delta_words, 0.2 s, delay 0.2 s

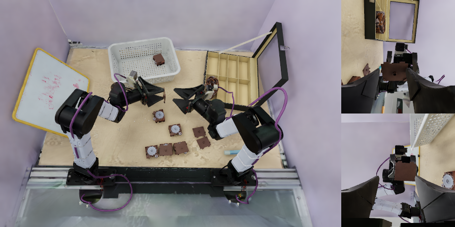R 63 796 506, -69 0 72, 0 100 0, 77. L -10 817 528, 88 6 47, 3 -100 6, 56. Camera 975, 4 89 46, 100 -4 0

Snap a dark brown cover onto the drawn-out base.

R tipaway 0 open 1 L right 1 up 19 away 9 tipaway 3 ccw 2 tipright 2 close 41
